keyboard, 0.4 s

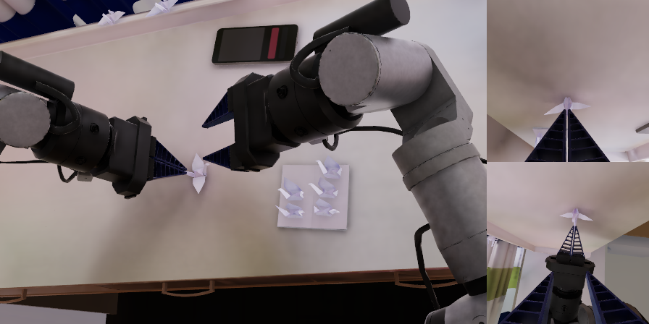R -244 589 266, -82 57 8, 0 14 -99, 45. L -337 688 265, 38 93 -1, 1 1 100, 5. Camera 726, -29 89 35, 95 31 0

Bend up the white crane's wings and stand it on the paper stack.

L> d4 r18 s1 x4
